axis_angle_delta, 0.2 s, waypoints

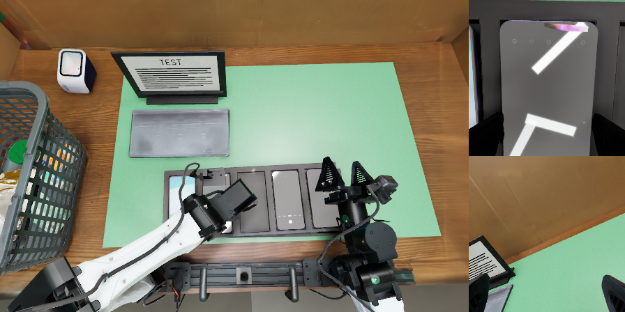R 246 -230 193, 100 4 0, 3 -88 -48, 95. L 187 75 63, 35 1 -94, 2 -100 0, 75. Camera 66 32 791, 33 -1 -94, -3 -100 0

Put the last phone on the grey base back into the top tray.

right position: 0.0 0.0 0.0
left position: -0.1 0.1 -0.6; rotation: 0.16 0.28 0.94 0.7; gripper: 9.1
